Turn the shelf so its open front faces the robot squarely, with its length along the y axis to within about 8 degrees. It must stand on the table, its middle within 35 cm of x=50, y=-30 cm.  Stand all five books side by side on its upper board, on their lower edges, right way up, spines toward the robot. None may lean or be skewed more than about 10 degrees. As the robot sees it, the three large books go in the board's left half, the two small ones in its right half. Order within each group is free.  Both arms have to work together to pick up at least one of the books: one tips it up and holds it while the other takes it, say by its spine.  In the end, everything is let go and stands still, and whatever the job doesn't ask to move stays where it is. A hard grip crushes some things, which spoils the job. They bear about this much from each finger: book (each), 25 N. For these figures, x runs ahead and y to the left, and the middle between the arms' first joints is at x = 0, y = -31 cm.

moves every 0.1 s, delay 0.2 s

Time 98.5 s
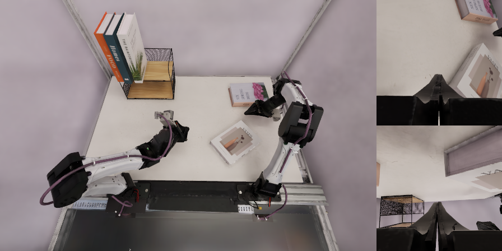C560 R576690377452588500490494401000 L498672349545527585579444476000

R512499485485503499500 L523513477494502490500
R511500483484503499500 L523513479494502490500
R511499482484504499500 L524513479494503489500
R513500483483504498500 L527516476493504489500
R511500483484504499500 L524515478494504491500
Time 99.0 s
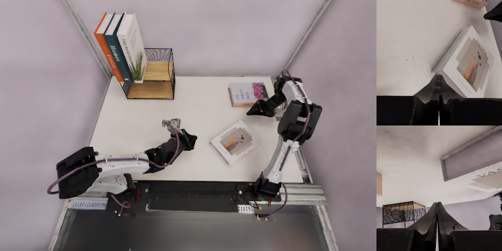C560 R580691377455589493489486402000 L507678340552529580573436476000

R509502481485504499500 L520513484495503492500
R507503480486503500500 L517511490496502493500
R506503480487503500500 L515513492497502494500
R506503480488503501500 L513513492497502495500
R505503481488503501500 L512509492498503495500
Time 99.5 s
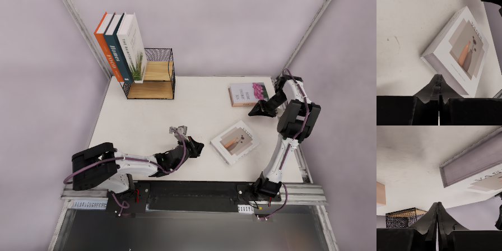C560 R583692376457589487487480403000 L515686333558531575569431476000

R504503481489503502500 L511505493498502496500
R503503481488503502500 L510504493498502496500
R503504480488503502500 L509504493498502497500
R503504480488503502500 L510504493498502497500
R503504480488503502500 L510503494498502497500
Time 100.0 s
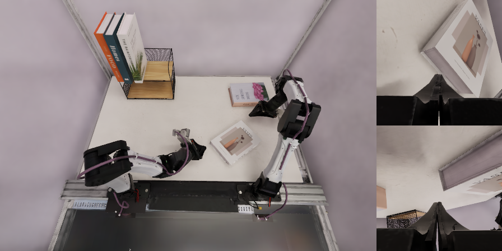C560 R584693376458590487486479403000 L518691332560532574568430476000

R503504480488503502500 L509501494498502496500
R502504480488503502500 L508498496499502496500
R502503481489503502500 L507495497499501496500
R501502481489503502500 L506495497499501496500
R501502482490502502500 L505496497499501497500
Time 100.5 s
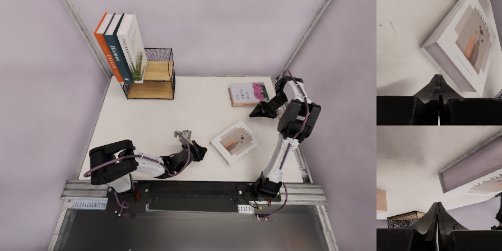C560 R584694375457589486485478404000 L520694331561533573567430475000

R502501482490502502500 L505496497499501497500
R501500483490502501500 L505497497
R500499486492502501500 L504498498
R498499490494501501500 L503498499
R498499494497500501500 L502498500
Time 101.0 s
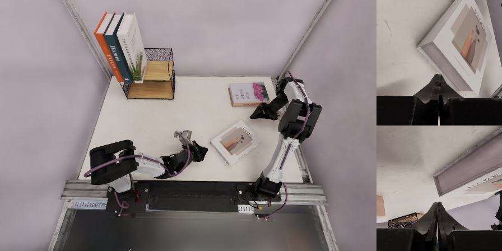C560 R585695373457588482484473405000 L520693330562532572566429475000

R499498498 L502498501
L502498501
L501498501
L501498500
L501498500
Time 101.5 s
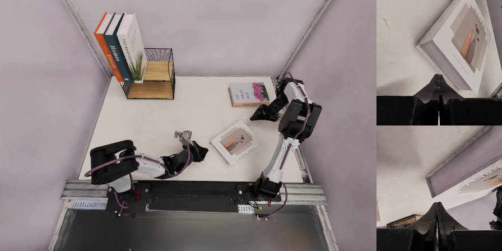C560 R585695370456587478483468407000 L521693330562532572565428476000

L501498500
L501498500
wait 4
R498513506503500499500 L508503505501501497500
R497526511506501498500 L517506510502501494500
R493535508505501498500 L520517514502501495500
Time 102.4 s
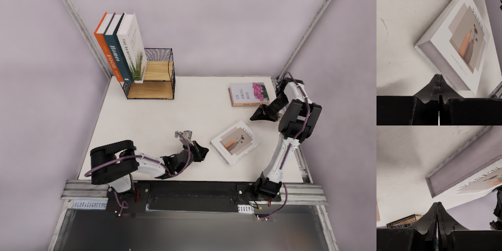C560 R585695370456587478483468407000 L521693330562531572565428475000

R490538504503502499500 L518526516501501498500
R487527501502502499500 L513522516500500500500
R482517499 L511516515500500502500
R479507497502501500500 L512507514
R478499496503500501500 L512504514501500502500
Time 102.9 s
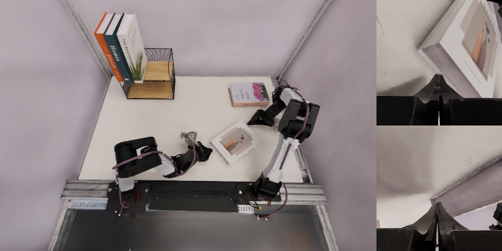C560 R584706369456587479482468407000 L528702333563532571564427475000

R478491496505499502500 L509504515502499504500
R479486496507498503500 L507505515503499505500
R481482496508496505500 L502502512506499508500
R482480495508494508500 L498498511509499508500
R483477495509493511500 L496490509512500509500
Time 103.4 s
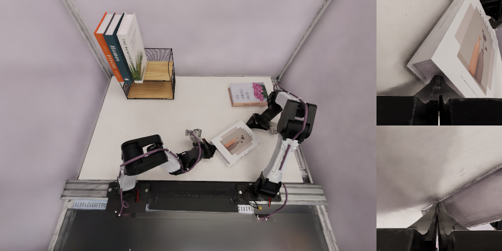C560 R579709365456587478482468407000 L534702337563530571564427475000

R482472494510492513500 L496483508514500509500
R482465493512491515500 L496475506517502509500
R481460492514490517500 L496466504520503509500
R479455490517489519500 L494458502523504510500
R478453488518489520500 L493453499525505510500
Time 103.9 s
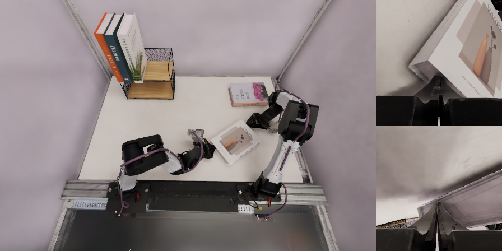C560 R577705366452586484491477403000 L533702338562530573570438466000

R476454486519488520500 L490453495526506511500
R473455486520488520500 L488455494526507511500
R472457485521488520500 L486459493526507511500
R472458485522488519500 L485461493525507511500
R472459484523488518500 L485463492525508511500
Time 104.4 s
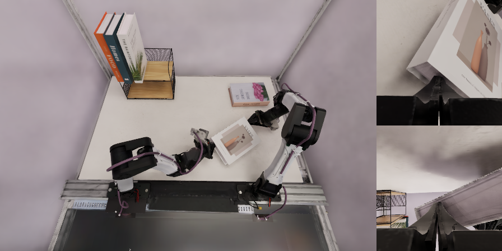C560 R575695364440580496504498400000 L531690336564520574574459447000

R473459484523488517500 L484464491525508512500
R473460483524488517500 L484466490525508512500
R474461482524488516500 L484469489525508512500
R475463480525489516500 L485472488524507513500
R477464479525489515500 L486474486524507514500
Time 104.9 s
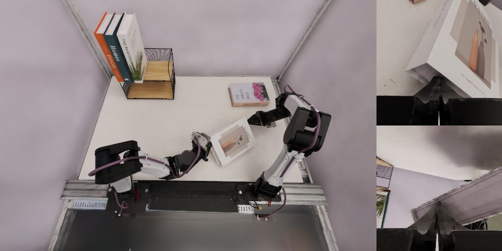C560 R569686360430571506515523404000 L526681332569511572573487433000

R479465478526489515500 L488475485524507514500
R480466478526489515500 L488476486524506514500
R482469476526489514500 L490481486524505514500
R484472474526489514500 L492484485523505514500
R488474473527489513500 L495488484523504515500
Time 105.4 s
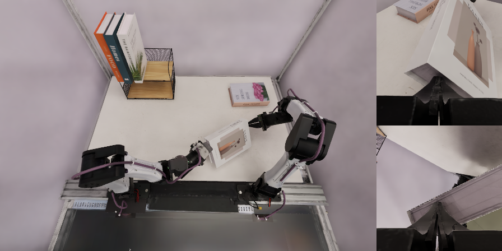C560 R566679354423562515522548415000 L523673326574504567566516427000

R490475472527489513500 L498489483523504515500
R494476471527490513500 L501492482523504515500
R496477472528491512500 L504493482522503516500
R499480474527492511500 L507496483521503515500
R501483477527494509500 L511499483519503514500
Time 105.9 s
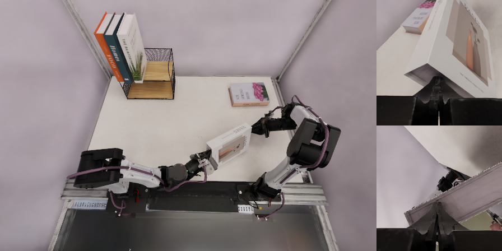C560 R566676345416551520527571435000 L524670318578501562555544429000

R503492484524495505500 L512500485515504511500
R504501489522495501500 L513501486512505507500
R500508495516496498500 L509505492506505503500
R498513499510497496500 L507511496502504500500
R495511500506499498500 L502513501501502500500
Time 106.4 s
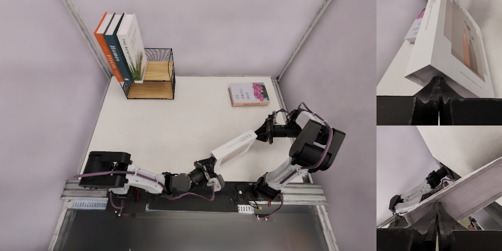C560 R569677339413543525529585456000 L527672310582503557542564435000

R494507498503499500500 L499512504501500500500
R495501498 L487512500501499502500
R496495498499500503500 L476512496501498504500
R496495498499500504500 L466517492499497508500
R496495498499500503500 L461519488498496510500
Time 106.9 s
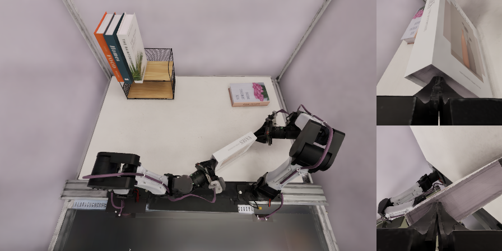C560 R569680339414544527532587462000 L528676309583504556540565436000

R497496500 L465507485492493513508
R497497500 L470503483487490517508
R497497500 L483494483481490518517
R497497501 L496487485478490517513
R497497501 L500494493476491519521
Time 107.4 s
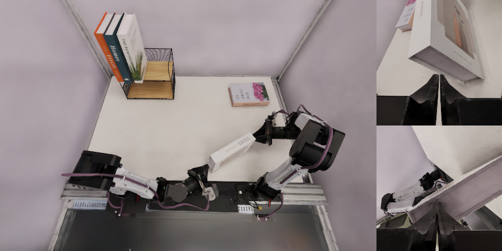C560 R569680338414543526531586460000 L520675301581515557536563432006

R498497501 L498504499475491521513
R498498501 L498512506474492522521
R498498501 L500517511473492522513
R498498502 L501522514473493523521
R498498501 L500522514472493523513
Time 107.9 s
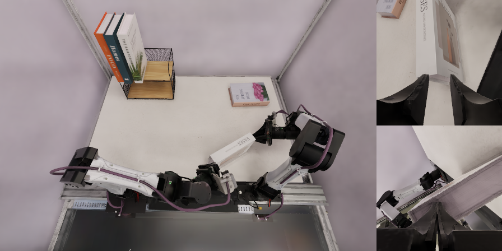C560 R569680338413543526531586460000 L528662298574538555538544419036

R499499501 L500519514472493523520
L499516514472492522512
L499514515473492521519
L499512516474492520512
L500511518475492518519
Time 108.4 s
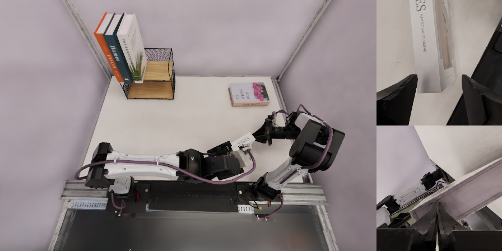C560 R569679338413542527530587461000 L536661306561565546540525412064

L499511516477492517512
L493513511481494515508
L490513507484496513500
L488512505487497511500
L491508506489497509500
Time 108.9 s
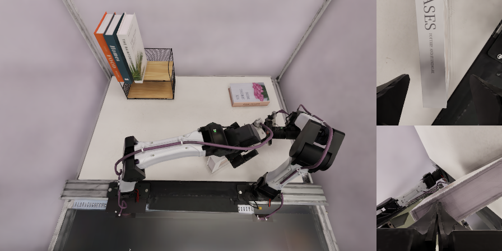C560 R569679338413542527530587461000 L543660314548581533547508412084

L493508507491497508500
L492509506493497507500
L492509506493497507500
L492508506494497507500
L495506508494497506500
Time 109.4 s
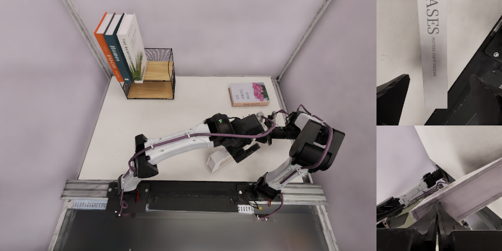C560 R569679338413542527530587461000 L545660317544585527548503412084

L492508506494497506500
L489510504495498506500
L487510501496498506500
L489508500497499505500
L489508501497499505500
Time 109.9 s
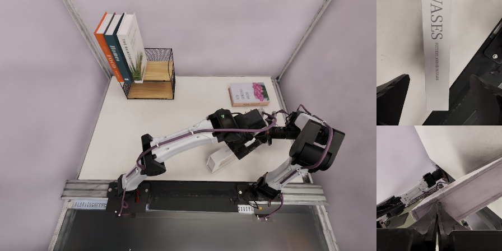C560 R569679338413542527530587461000 L546659319543587525550500413084

L489508501497499505500
L490508501497498505500
L493507501498499504500
L496505500499499503500
L499504499
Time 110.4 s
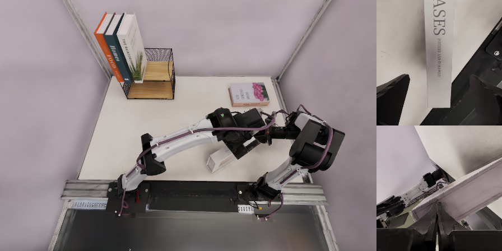C560 R569679338413542527530587461000 L544660319541588524551500414084

L501503500
L502502500
L502500500
L502498500
L502498500
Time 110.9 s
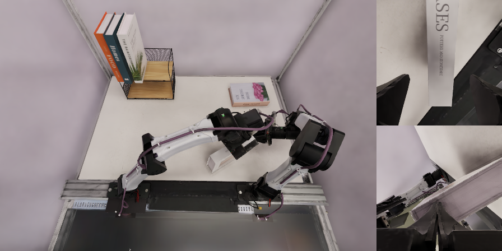C560 R569679338413542527530587461000 L543662319538590523551500414084

L502498500
L502498500
L502498500
L502498500
L502498500
L511508500499502494500
L520518500499503490500
L518528502499503492500
L513521505501501493500
L508509505502500493500
L500507504501500496500
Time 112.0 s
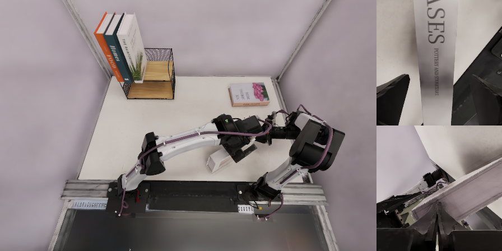C560 R569679338413542527530587461000 L545673319537591520550499413084

L496501503501500497493
L496492503501500496493
L498485503502500495486
L497483503502500495486
L496483503502500496486
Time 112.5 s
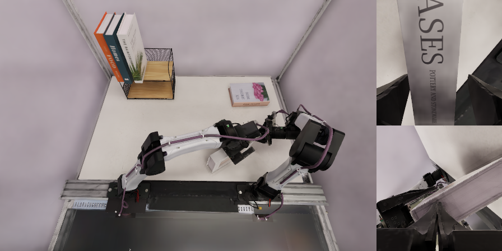C560 R569679338413542527530587461000 L546681319536591519550499413077

L495484502501500496486
L496484502501500497486
L497489502501500498486
L499496501501500499486
L500503500500500501486
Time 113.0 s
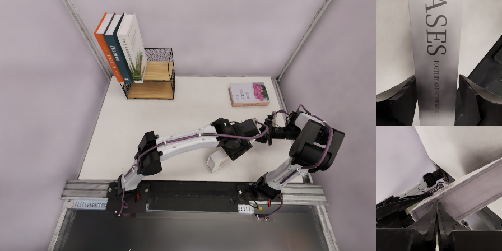C560 R569679338413542527530587461000 L546677320540589521550497414053

L500505500500501501486
L500505499500501501486
L501505499500501501486
L501504498500501501486
L501504498500501501486
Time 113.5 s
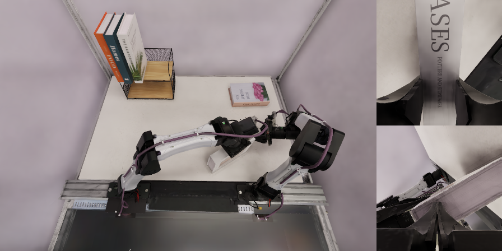C560 R569679338413542527530587461000 L546676320541589521551497414038

L501504498500501501493
L501504499500501501493
R506499501499498500500 L495500499500500504493
R512498501499497500500 L488496499500500507490
R518496504499497500500 L489484508503497505490
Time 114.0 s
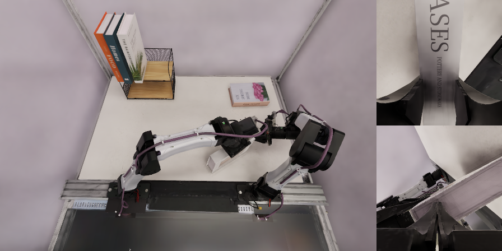C560 R569679338413541526530587461000 L546676320541589521551497414038

R522493506 L491472517506495502490
R520492505500499499500 L496472520508495500490
R522491506501501499500 L493469526511493497490
R523490507 L488469532513492495490
R526490509501503499500 L485466535515491494490
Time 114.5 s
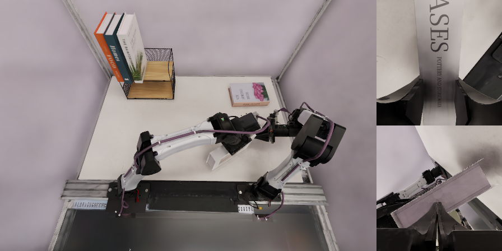C560 R573679340412541523530587461000 L545668322541588525552500414038

R520491507 L477459537519489489490
R512493502 L472450536522488484490
R506494499 L476454529520490485490
R505495499 L476453530522490483490
R505495500 L476458531523489482490
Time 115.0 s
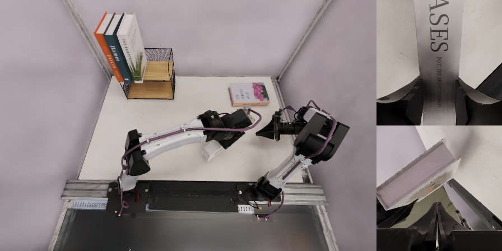C560 R579678343412541526529587461000 L536664330541582540558510419038

R505495500 L475470528520489486490
R505496500 L472466530520488485490
R504497500 L472459532522488483490
R502498500 L471463529521488484490
L467461529521488485490
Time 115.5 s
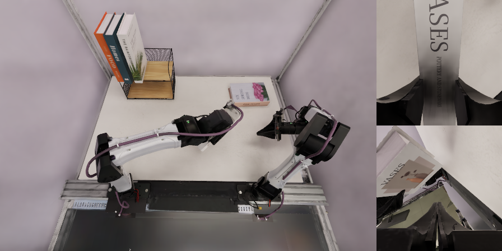C560 R580677343413541526530587461000 L526656336547567557566516427038

L468458530521488484490
L469462529519489485490
L465463528519489485490
L464461527520489485490
L466463525519490486490
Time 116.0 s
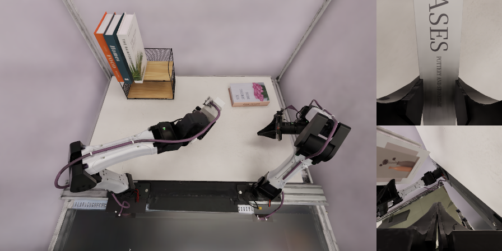C560 R580677343413541526530587460000 L512650342549548573575521437037

L464461525519490485490
L463460525520490484490
L464464522518491486490
L463463521519491485490
L463461520520491485490
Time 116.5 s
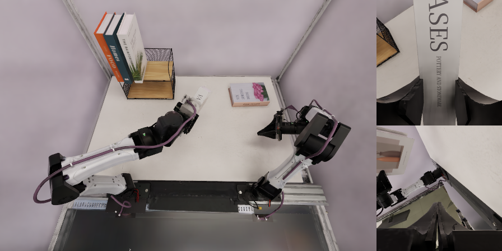C560 R580677343413541526530587460000 L498644349547528584582521447037

L467465518519492486490
L466464518520492485490
L465462518521492484490
L470466515519493486490
L468463514520493485490
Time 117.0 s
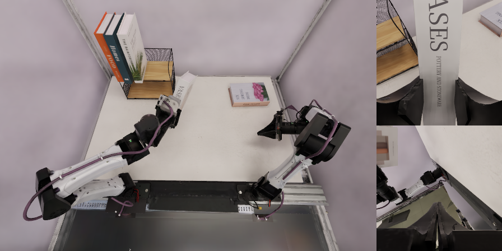C560 R580677343413541526530587460000 L483638356539507592590520460037

L468461514522493483490
L473466511519495485490
L469468512520493485490
L468468512520494485490
L474472509517495488490
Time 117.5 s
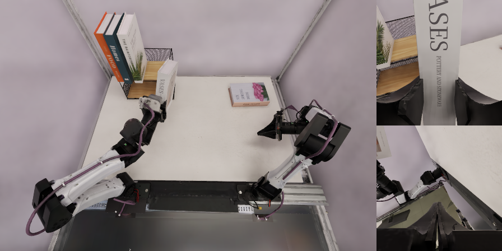C560 R580677343413541526530587460000 L470633362527486595596514475037

L472472512517494488490
L475473513518495488490
L477478513516496490490
L478483516513496492490
L486481513511498493490
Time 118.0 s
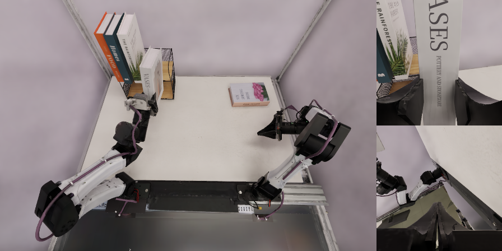C560 R580677343413541526530587460000 L458628368514468594599507487037

L488480513510499493490
L490483512508499494490
L492483511507500495490
L494483509507500495490
L496482509507500495490
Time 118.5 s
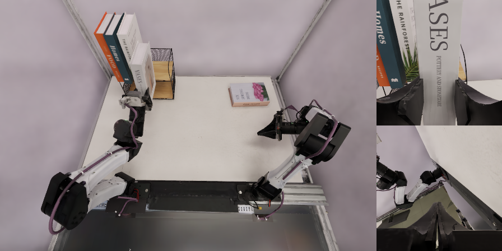C560 R580677343413541526530587460000 L451628373506462592600504495037

L496481508507500495490
L495480508507500495490
L494479508507500495490
L497478506507501495490
L500478505507502495490
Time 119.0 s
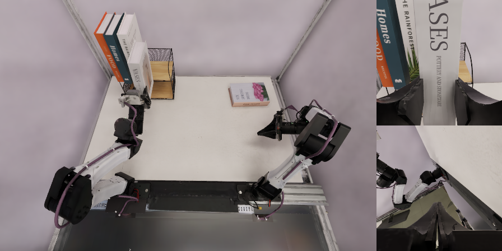C560 R580677343413541526530587461000 L448629376503461592600504498037

L502477503507502495490
L501477503507502495490
L501477503506502496490
L501478502506502496490
L501481502505502496490
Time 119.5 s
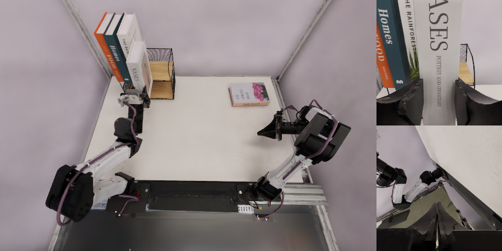C560 R580677343413541526530587461000 L448629377503460591600503498037

L501490501503501497490
L501498501
hold
hold
hold
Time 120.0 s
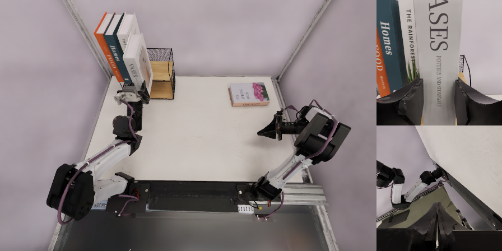C560 R580677343413541526530587461000 L448623377503455589600499497037

hold
L501496508502501500490
L503492516505501499490
L503494529505502499490
L504497536504502500490
L502499538503502500490
L502499538504501499490
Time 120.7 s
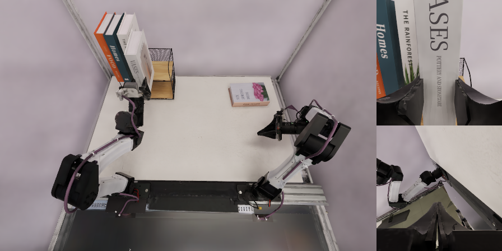C560 R580677343413541526530587461000 L449623384502454589600499497037

L502504537504501499490
L501510537503501499490
L500515536
L499515536502501500490
L500514534
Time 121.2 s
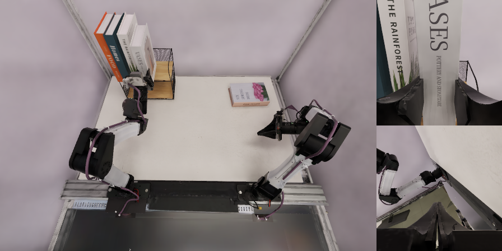C560 R580677343413541526530587461000 L449628401503453588600499497037

L500512532502500500490
L500507521
L499506517
L497505514
L496505514501500500490
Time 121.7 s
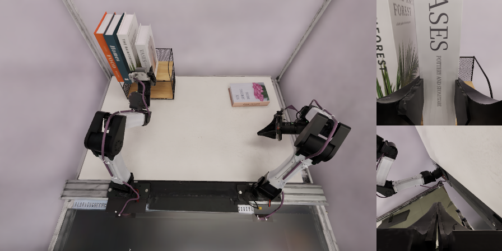C560 R580677343413541526530587461000 L450635414503454589600500497037

L496508514
L498507511
L499506510
L499507509
L498506507
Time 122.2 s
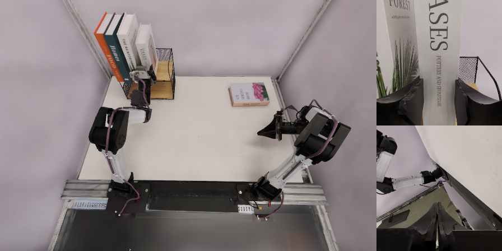C560 R580677343413541526530587461000 L449638419503453588600499497037

L497505505500499500490
L497506502
L498506501
L498505501
L498503500
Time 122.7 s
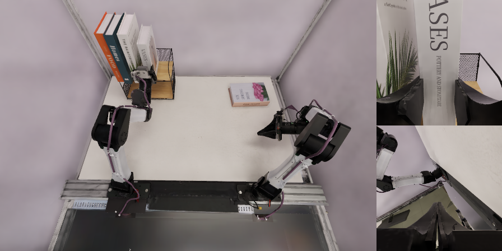C560 R580677343413541526530587461000 L449640422503454589600500497037

L498501500
L498501500
L498501500
L498501500
L498502500
L498502500
L498502500
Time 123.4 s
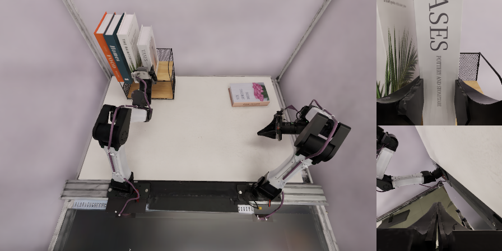C560 R580677343413541526530587461000 L449641422503454589600500497037

L498501500
L498501500
L498501500
L498501500
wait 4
L500501500499500500523
L500501500499500500523
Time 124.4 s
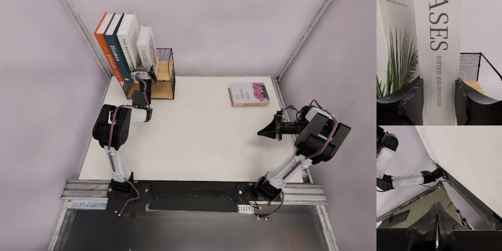C560 R580677343413541526530587461000 L449641422502453588600499497037

L501501500499500500518
hold
hold
hold
hold
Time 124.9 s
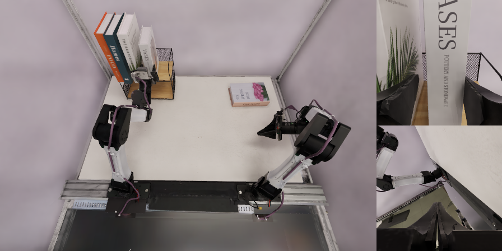C560 R580677343413541526530587461000 L449641422502453588600499497059

R504504514501501495500 L500503493498499501500
R509507528501501489500 L499505486497498501500
R513510541502502484500 L499508479496498501500
R510511532500501487500 L500503481497498501500
R509513533500501487500 L502497480499500501500
R510514535499501486500 L505497479499501502500
R512513544501501483500 L506502475498502502500
